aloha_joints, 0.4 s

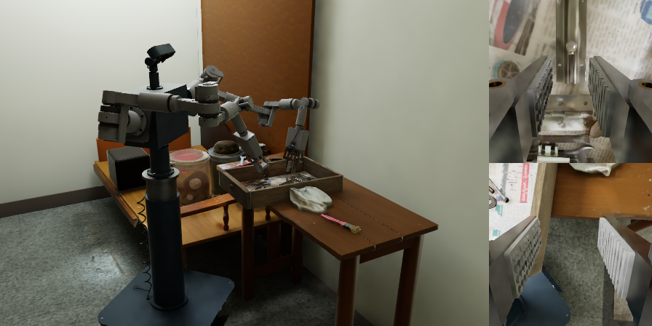R joints -1 72 17 -96 73 65 44, 424 10 188, 27 39 -88, 78 -62 -3, 41. L joints 36 61 -63 -68 105 -100 -100, 457 355 76, -11 -24 -97, -92 40 0, 25. Camera 929 -1619 846, -32 88 -34, 94 34 0
[0.626, 1.060, -1.091, -1.194, 1.836, -1.742, -1.747, 0.32, -0.015, 1.250, 0.300, -1.674, 1.266, 1.141, 0.769, 0.51]

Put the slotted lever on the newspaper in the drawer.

[0.626, 1.060, -1.091, -1.194, 1.836, -1.742, -1.747, 0.33, 0.052, 1.174, 0.254, -1.744, 1.330, 1.195, 0.836, 0.53]
